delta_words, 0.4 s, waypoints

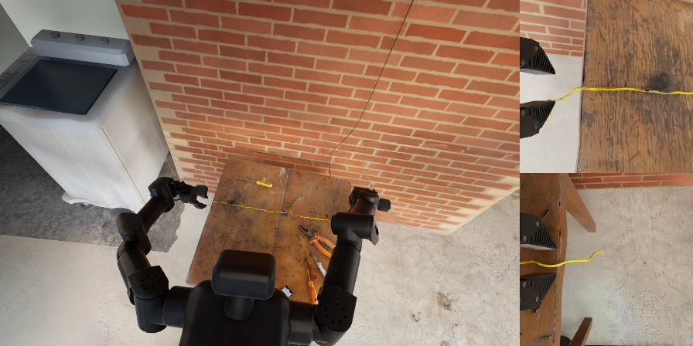R 468 1302 600, 0 100 0, -18 0 -98, 30. L -257 1349 730, 34 91 26, -11 31 -95, 34. Camera 1323, 2 83 56, 100 -2 0

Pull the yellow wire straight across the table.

R up 50 tipaway 0 open 17 L left 20 up 40 near 10 tipaway 0 open 15
